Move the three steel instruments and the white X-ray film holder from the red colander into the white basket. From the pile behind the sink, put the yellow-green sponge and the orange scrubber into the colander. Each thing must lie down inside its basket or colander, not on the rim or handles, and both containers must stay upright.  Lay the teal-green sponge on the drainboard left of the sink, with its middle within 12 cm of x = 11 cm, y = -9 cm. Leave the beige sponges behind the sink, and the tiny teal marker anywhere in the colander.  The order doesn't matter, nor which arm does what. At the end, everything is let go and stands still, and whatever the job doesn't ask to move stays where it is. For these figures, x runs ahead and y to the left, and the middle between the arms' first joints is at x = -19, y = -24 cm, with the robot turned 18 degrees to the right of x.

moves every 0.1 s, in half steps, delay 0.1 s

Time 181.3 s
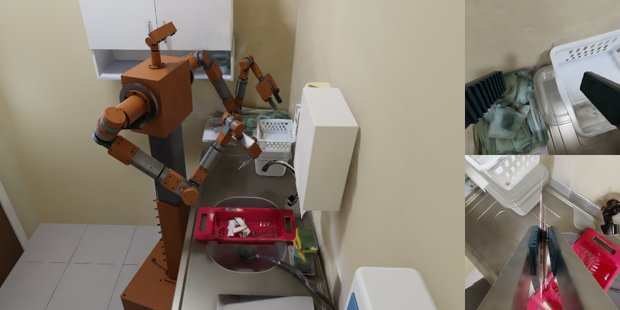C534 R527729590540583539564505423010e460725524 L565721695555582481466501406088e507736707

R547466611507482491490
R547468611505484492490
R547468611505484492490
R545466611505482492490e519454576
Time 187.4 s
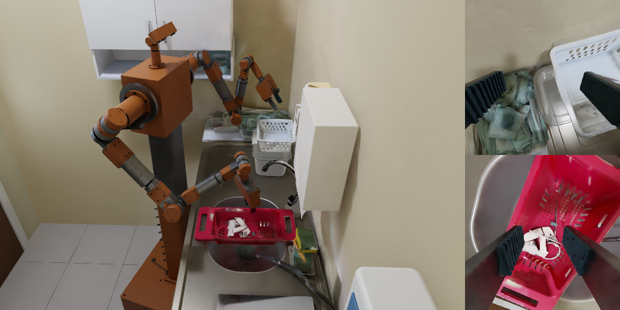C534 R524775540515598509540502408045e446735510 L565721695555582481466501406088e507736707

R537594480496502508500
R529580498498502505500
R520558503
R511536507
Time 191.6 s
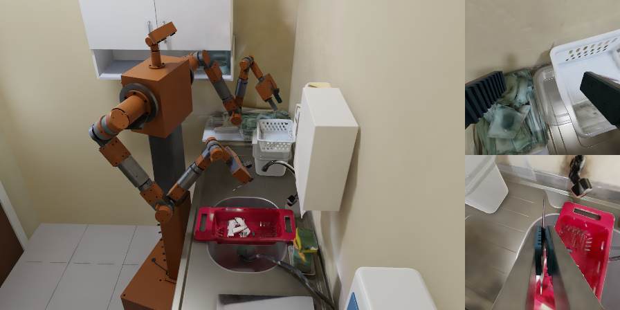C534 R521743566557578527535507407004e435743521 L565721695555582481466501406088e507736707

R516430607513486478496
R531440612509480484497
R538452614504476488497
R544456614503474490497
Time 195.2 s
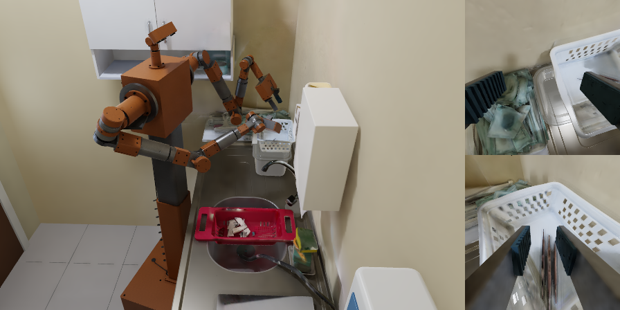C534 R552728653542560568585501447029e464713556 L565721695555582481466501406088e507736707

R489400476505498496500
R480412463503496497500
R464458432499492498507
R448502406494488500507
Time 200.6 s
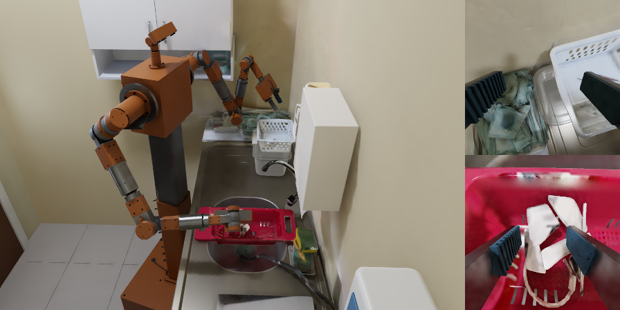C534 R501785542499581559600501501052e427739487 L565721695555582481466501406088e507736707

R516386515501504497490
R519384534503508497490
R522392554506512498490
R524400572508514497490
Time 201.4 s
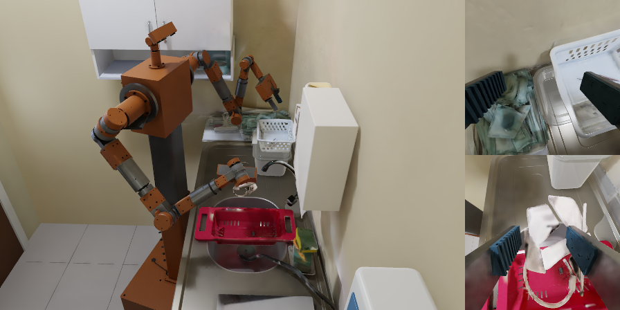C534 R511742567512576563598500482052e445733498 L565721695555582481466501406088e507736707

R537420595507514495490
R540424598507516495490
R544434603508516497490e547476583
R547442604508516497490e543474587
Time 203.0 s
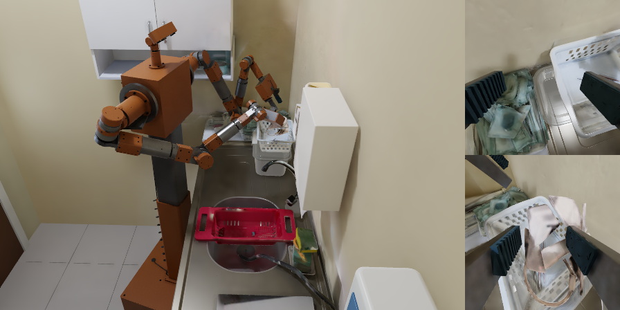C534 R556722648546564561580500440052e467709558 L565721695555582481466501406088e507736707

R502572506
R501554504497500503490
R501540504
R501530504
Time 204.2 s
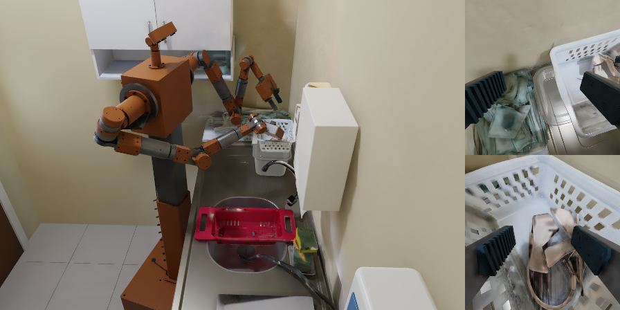C534 R557741650544567560580500440067e464712560 L565721695555582481466501406088e507736707

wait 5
R499480498
R497462497501500497500
R496424495504500494500
R495396493507500495500
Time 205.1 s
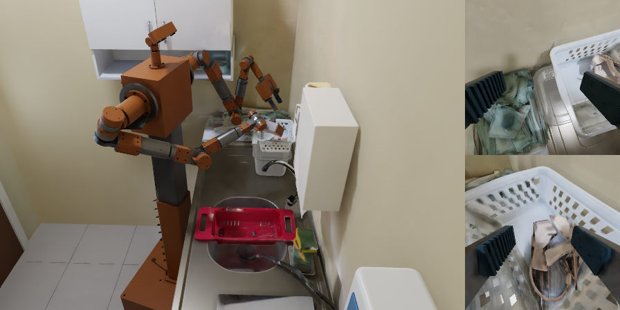C534 R556735650544566560580500441067e465711559 L565721695555582481466501406088e507736707

R491396476500500489500
R484408461494498485500
R473446427482494475500
R464480396472490464500
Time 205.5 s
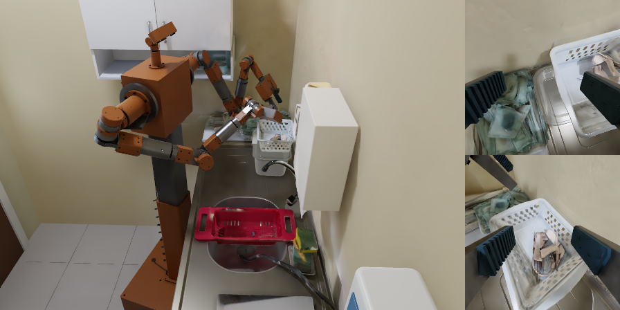C534 R553713643550563560581491442067e467711553 L565721695555582481466501406088e507736707

R459504383467490461493
R458512381464490460493
R460514379461490459493e465556404
R457514377461492459495e456552403
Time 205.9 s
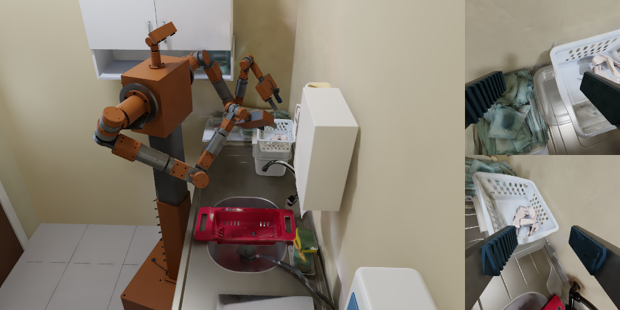C534 R544713618565559548576453456061e464721533 L565721695555582481466501406088e507736707

R454514381464490460494
R455514378464490460495
R460516374465492462494
R461518376463494464495
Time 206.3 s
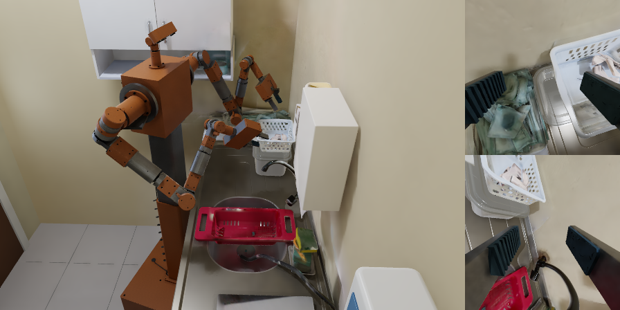C534 R535715592579548538558422479054e453729508 L565721695555582481466501406088e507736707

R468524373469496467495
R475526373472496470500
R485534367476502475500e383502385
R494538368482506479500e379498402
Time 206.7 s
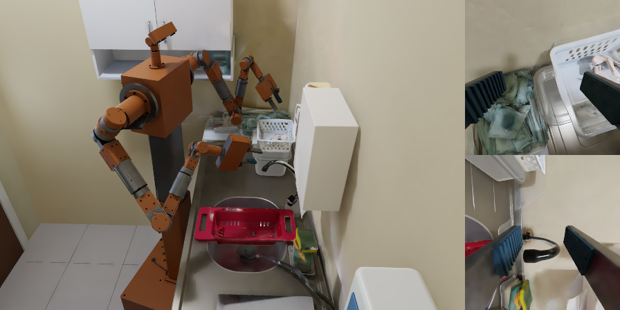C534 R529719562590532531533406502049e432730477 L565721695555582481466501406088e507736707

R502544371488508485500
R509544373491508488500
R516548375495512491500
R522550375498514494500
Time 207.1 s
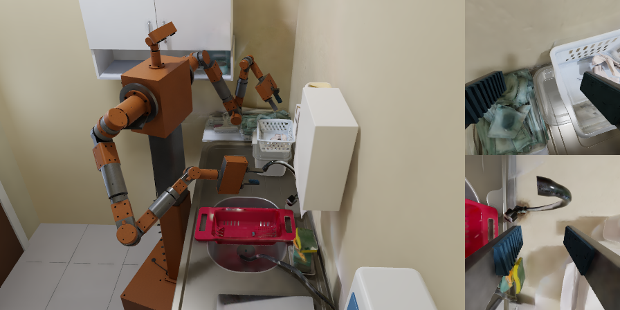C534 R530726538594524524523403507049e412728462 L565721695555582481466501406088e507736707

R523550378500512494500
R523546378500512494500
R523548378502514495500
R524546380502514493500e461502499
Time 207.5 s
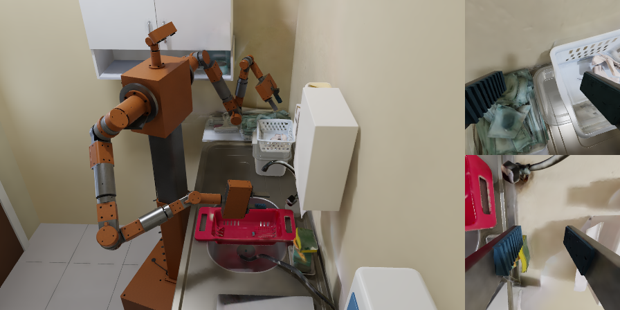C534 R536736512597519516518402504049e399726456 L565721695555582481466501406088e507736707

R523548383500512496500
R524548380500512496500
R538548390500512494500
R553552400502510495500
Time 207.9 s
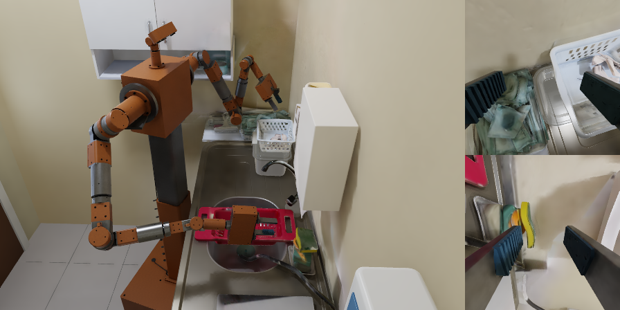C534 R542746486599514506513401502049e395726456 L565721695555582481466501406088e507736707

R562546432501506497500
R567538456
R552522479
R536512489
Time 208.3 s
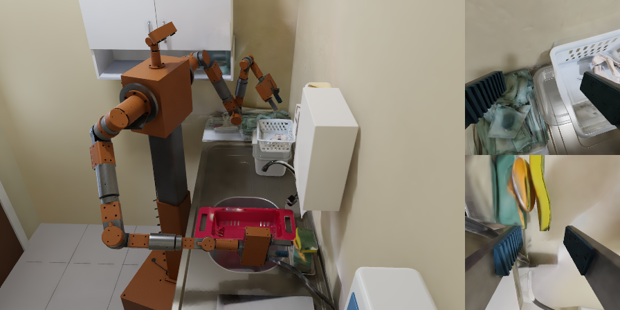C534 R554755472599512502512401501049e404727459 L565721695555582481466501406088e507736707

R518506496
R504500500
hold
hold
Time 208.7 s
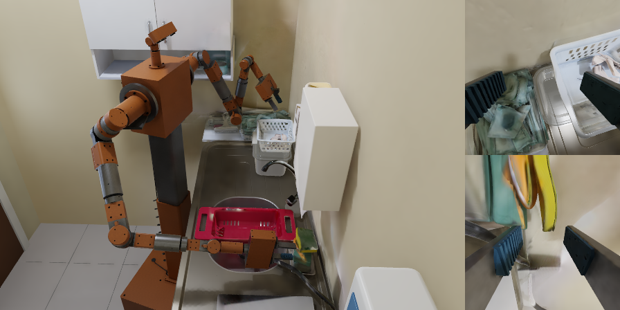C534 R557757471599512502512401501049e408728461 L565721695555582481466501406088e507736707

R514502508502508499500
R529506515502514499500
R535508519503510501500
R540506515503506501500
R534502507
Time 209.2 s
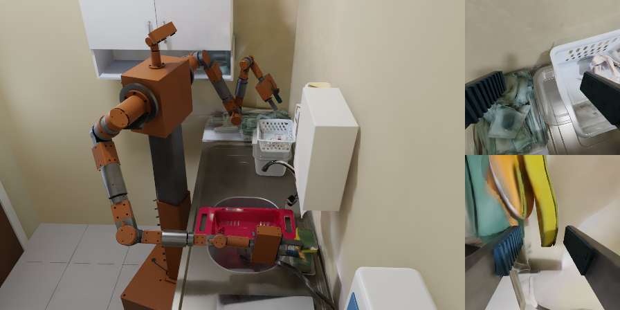C534 R563758475599512496512401498049e413733468 L565721695555582481466501406088e507736707

R527500503
R519502499
R515502499
R509500501500500500460
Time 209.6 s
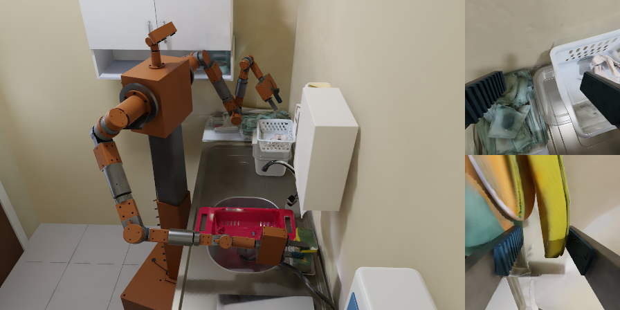C534 R568759473599513494513401498049e418733470 L565721695555582481466501406088e507736707

R502498499498500501460
R500500500498500501461
R501500502500500500474
R500500500500500500486
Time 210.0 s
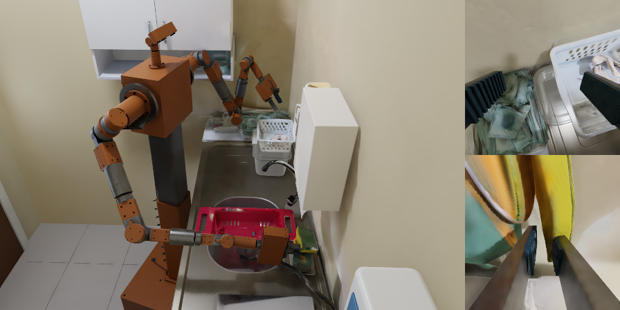C534 R569759474599513494513401498013e419733470 L565721695555582481466501406088e507736707

R500500500500500500489
R500500500500500500489
R500500500500500500489
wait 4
R496492501
R492484501
R479472501
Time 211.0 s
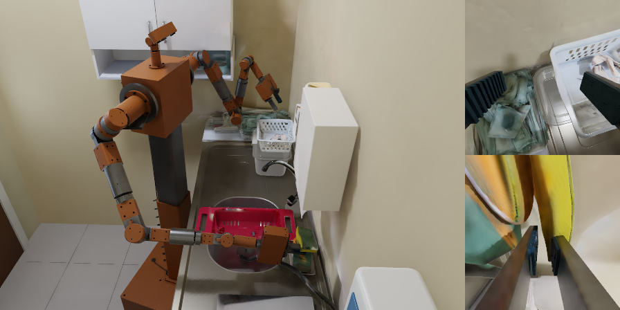C534 R569757474599513495513401499012e417732469 L565721695555582481466501406088e507736707

R468464499
R440468505
R414474510501502502490
R416498539502508512490
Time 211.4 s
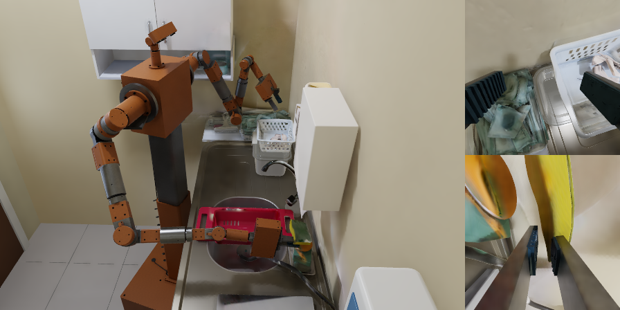C534 R557749476599513494513401499012e408733467 L565721695555582481466501406088e507736707

R425520568503514520490
R435530594504518522490
R442538604505520526490
R445538612508520527490
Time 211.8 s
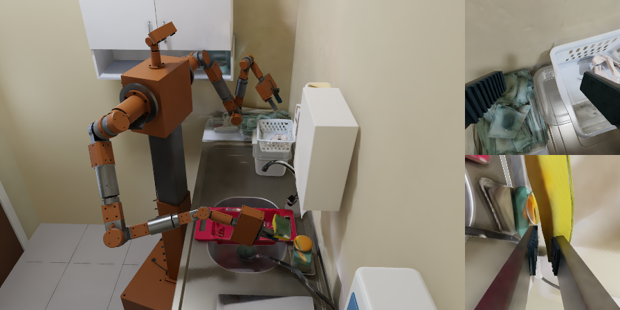C534 R543755489594529482528404494012e400740476 L565721695555582481466501406088e507736707

R445536610508520527490
R446540609508520527490
R448542607508520527490
R460564589508514521490
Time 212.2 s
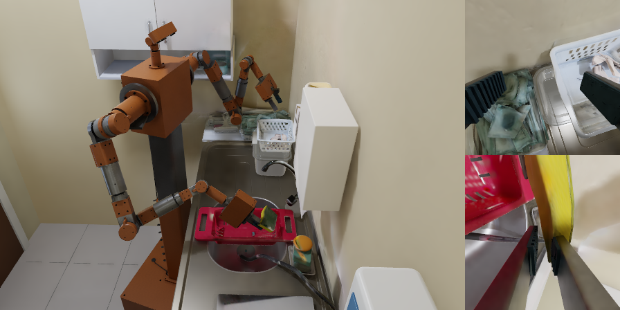C534 R529766513579552467549414482012e403750501 L565721695555582481466501406088e507736707

R473588565505510513490
R482592532501506508490
R494584513
R496566501
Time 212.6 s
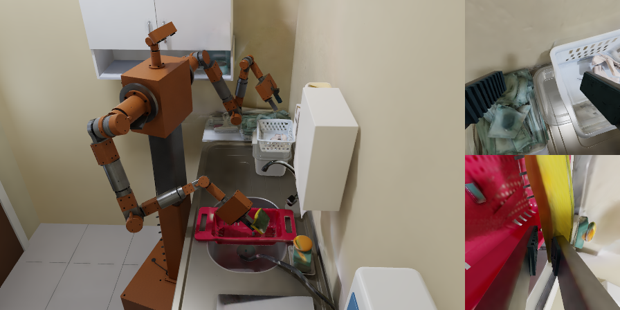C534 R526782523574557465553418479012e402753513 L565721695555582481466501406088e507736707

R497552499
R500538500e492502512
R498528501e492502514
R498522501
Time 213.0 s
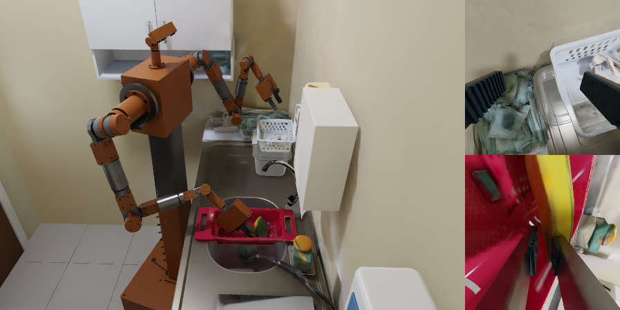C534 R525792522574557464553418479012e400753514 L565721695555582481466501406088e507736707

R500516500
R500508500500500500539
R500502500500500500539
R500500500500500500530
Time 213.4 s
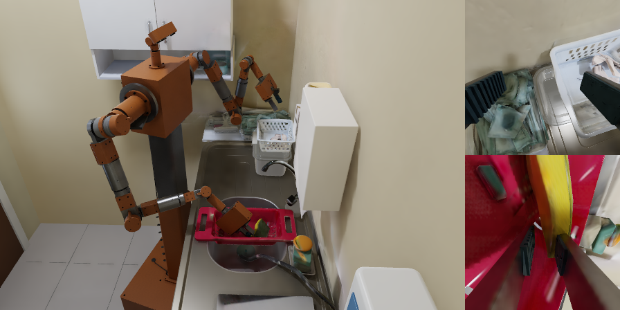C534 R526794522574557464553418479032e400753515 L565721695555582481466501406088e507736707

R500500500500500500518
R500500500500500500505
hold
hold
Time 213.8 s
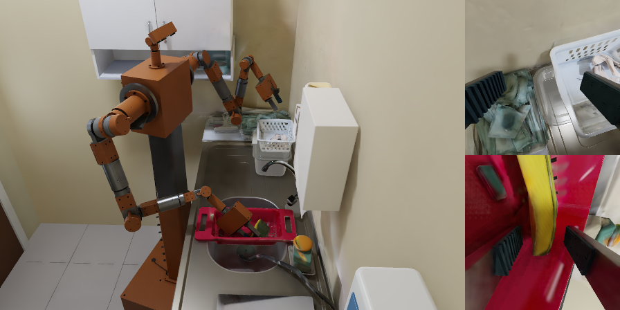C534 R526794522574557464553418479050e399753515 L565721695555582481466501406088e507736707

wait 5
R488484507
R474470512
R468438516
R462410518501500502500
R483398506504502500500
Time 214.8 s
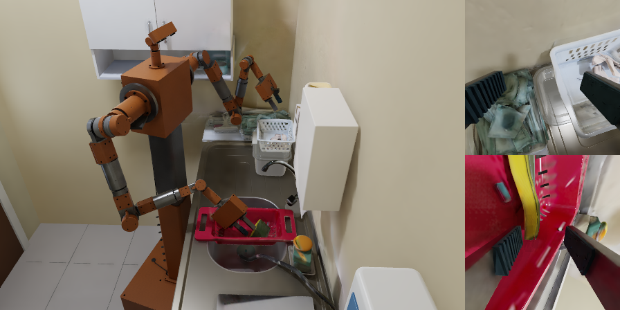C534 R519782525573558464554418479050e398753516 L565721695555582481466501406088e507736707

R504392494508504499500
R523420475523514498500
R540444458535524498500
R544460445542530497500
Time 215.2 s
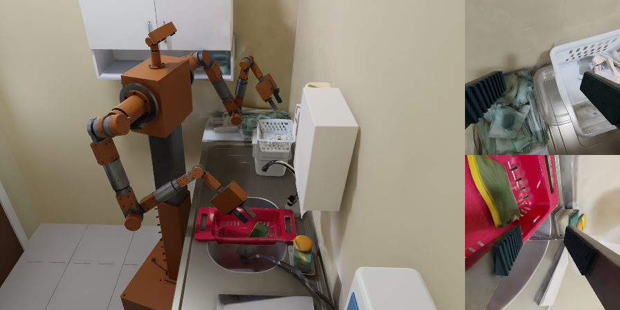C534 R521765520569564466551424460050e405752518 L565721695555582481466501406088e507736707

R548468440546534498500
R550472439548534497500
R551470441548532497500
R548472440547532500538
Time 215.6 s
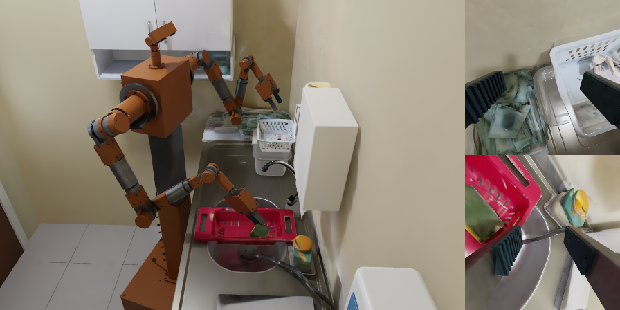C534 R530760509564573474537441428050e418749520 L565721695555582481466501406088e507736707

R551470441546532498538
R551468441548532497528
R550470439548534497516
R554474444544532499500
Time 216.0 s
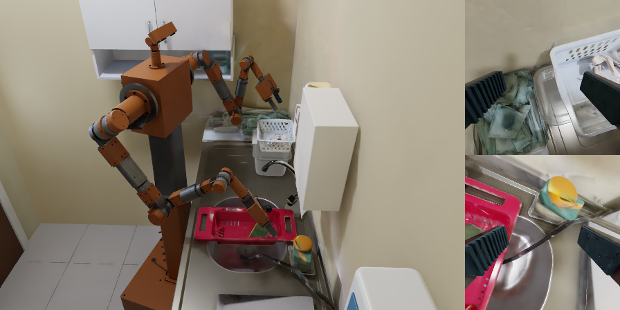C534 R541755496559580487515473405086e435742518 L565721695555582481466501406088e507736707

R560478448540528498500
R570496464527518499500
R575512479516510498500
R557514492506504500500
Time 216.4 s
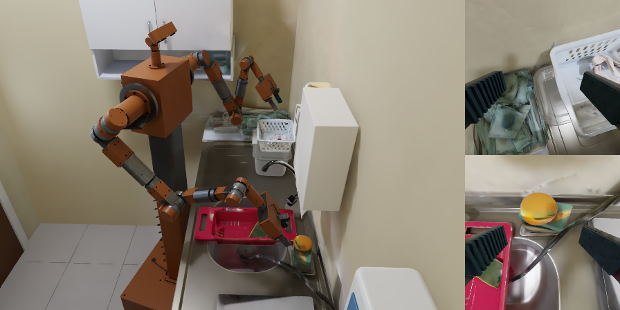C534 R554753486558581497497498400087e449734515 L565721695555582481466501406088e507736707

R535514498
R517506500
hold
hold
